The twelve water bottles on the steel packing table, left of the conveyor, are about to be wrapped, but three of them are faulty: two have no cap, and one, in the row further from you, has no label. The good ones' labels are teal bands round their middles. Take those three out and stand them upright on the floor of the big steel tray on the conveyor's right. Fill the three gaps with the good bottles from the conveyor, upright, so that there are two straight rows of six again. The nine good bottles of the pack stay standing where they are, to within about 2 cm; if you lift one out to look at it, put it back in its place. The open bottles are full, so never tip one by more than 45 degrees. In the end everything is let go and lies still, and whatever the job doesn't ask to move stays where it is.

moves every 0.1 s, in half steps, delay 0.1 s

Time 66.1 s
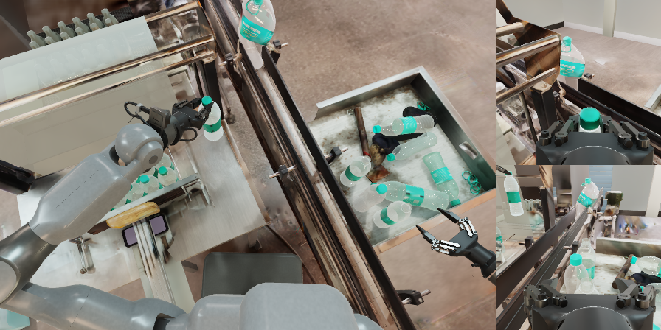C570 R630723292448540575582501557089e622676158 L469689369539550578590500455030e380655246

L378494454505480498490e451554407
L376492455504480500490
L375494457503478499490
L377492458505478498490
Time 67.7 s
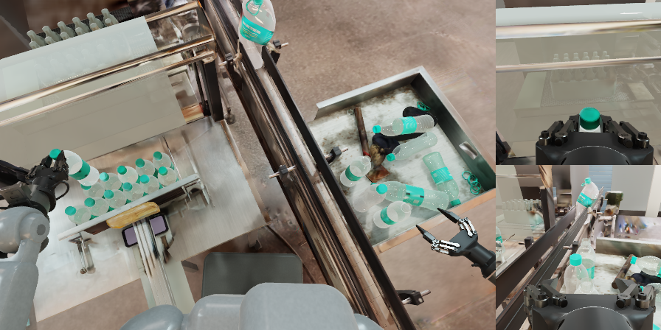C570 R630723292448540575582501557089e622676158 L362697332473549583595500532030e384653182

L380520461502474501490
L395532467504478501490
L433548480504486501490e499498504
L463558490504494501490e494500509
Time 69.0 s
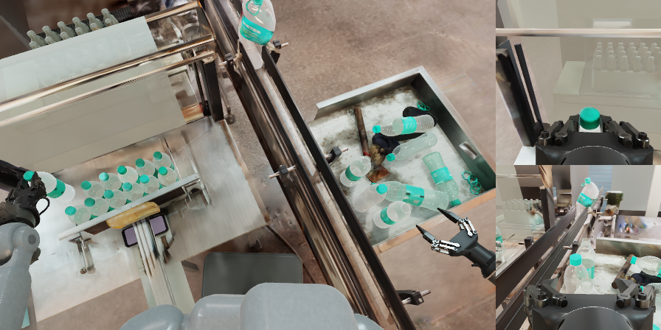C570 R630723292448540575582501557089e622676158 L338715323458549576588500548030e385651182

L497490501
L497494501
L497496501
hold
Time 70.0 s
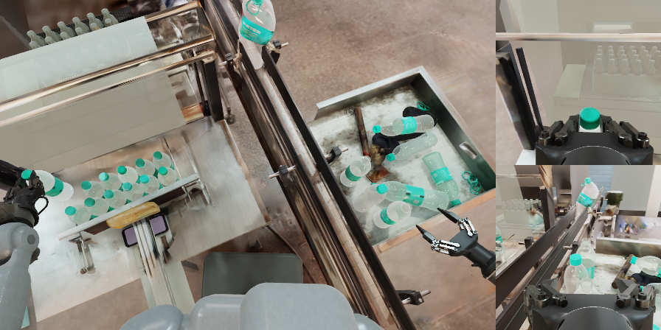C570 R630723292448540575582501557089e622676158 L337714323457547577587500549030e384652182

L505564498
L506578496
L503582497
L503584497
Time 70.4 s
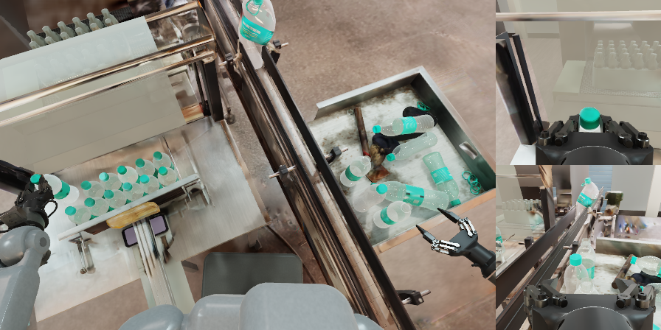C570 R630723292448540575582501557089e622676158 L337725323457547577587500549030e382654185

L504582495
L504582495
L503582497e482510536
L501580496e483510538
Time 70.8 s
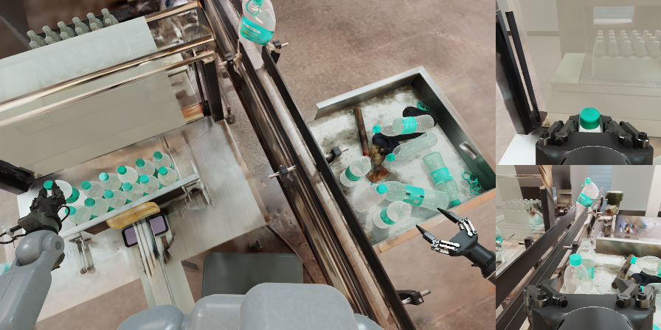C570 R630723292448540575582501557089e622676158 L337741324457547577587500548030e378658190

L500578494
L500566494
L500554496
L499536497
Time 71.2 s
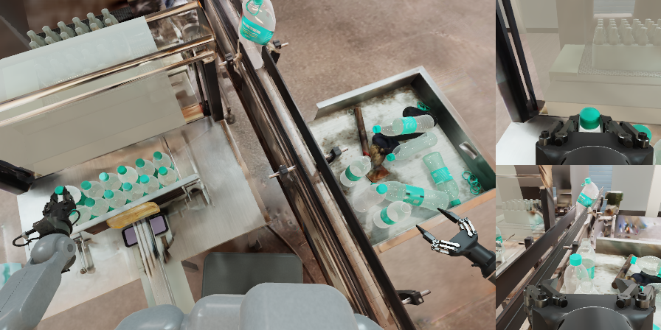C570 R630723292448540575582501557089e622676158 L338754323458547577588500548030e374661196

L500528496
L500516496
L500510496
L499504497
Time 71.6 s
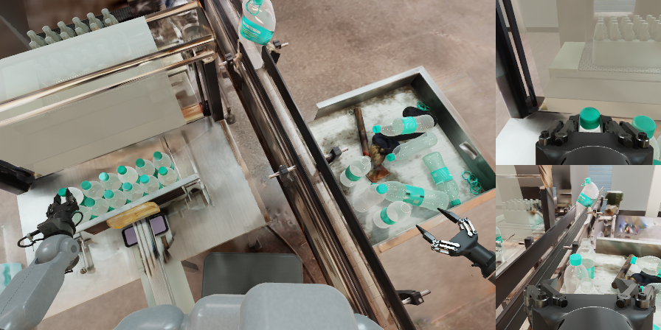C570 R630723292448540575582501557089e622676158 L338758323457548577587500549030e373663198

L501504498
L501504498
L503504499
L501504498
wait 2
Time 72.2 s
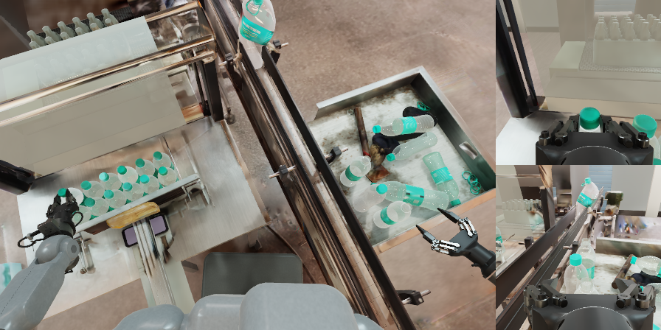C570 R630723292448540575582501557089e622676158 L337758323457548577587500549030e373663198

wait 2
L502500501501500498520
L502500501501500498520
L500500500500500500517
L500504496498500499505
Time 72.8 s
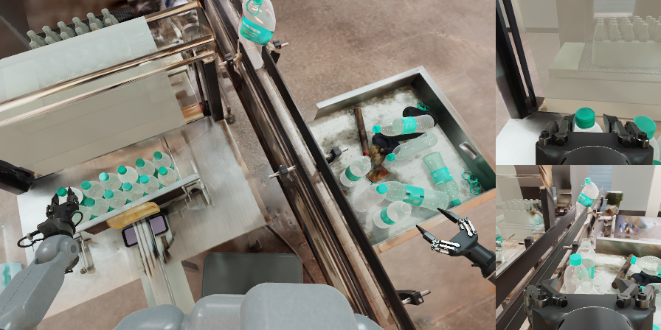C570 R630723292448540575582501557089e622676158 L338758323458547577588499548046e373663198

L500504496
L501504498
L501504498
L503494493
L506484490
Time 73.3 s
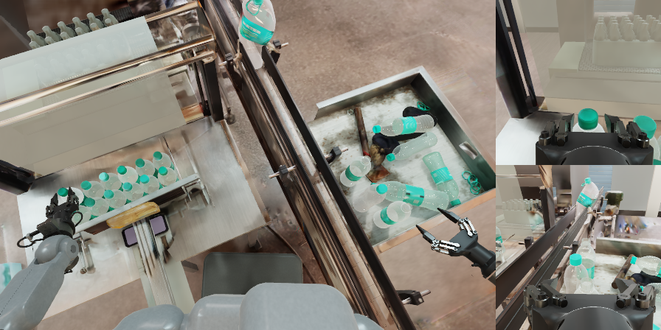C570 R630723292448540575582501557089e622676158 L337758323458548577587500548049e374662197

L516462476500500500506
L523442468500500500506
L525434465500500500507
L528434466501502498505
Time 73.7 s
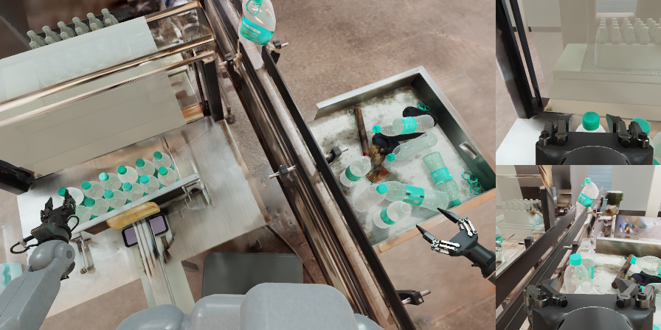C570 R630723292448540575582501557089e622676158 L339749317457548576587500549054e378656192

L523452475
L516468487e525472486
L512488496e512482498
L504496500
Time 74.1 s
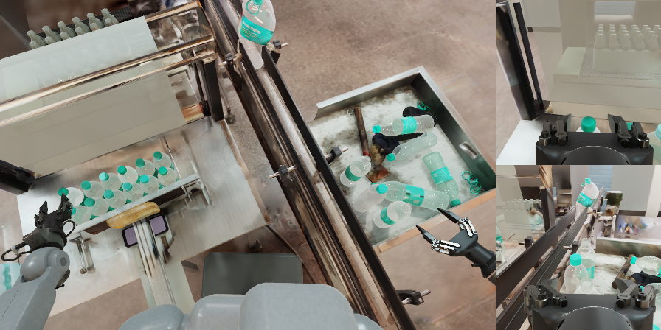C570 R630723292448540575582501557089e622676158 L343741312457548577587499549058e385649186

L504500500
hold
hold
hold
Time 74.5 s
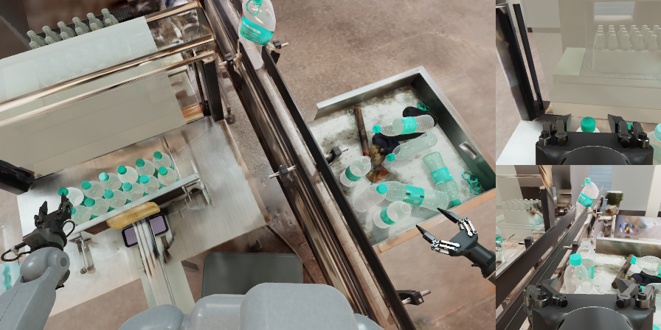C570 R630723292448540575582501557089e622676158 L343740312458548577587499549058e385648186

hold
hold
hold
hold
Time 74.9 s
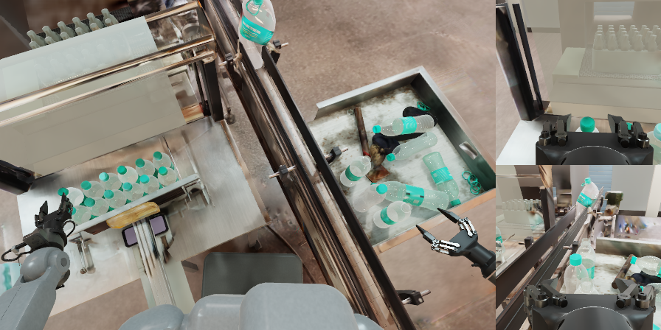C570 R630723292448540575582501557089e622676158 L343740312458548577587499549058e385648186

hold
hold
hold
hold
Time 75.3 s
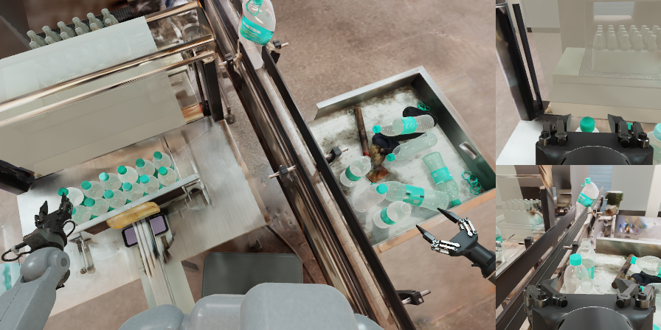C570 R630723292448540575582501557089e622676158 L343740312458548577587499549058e385648186

done
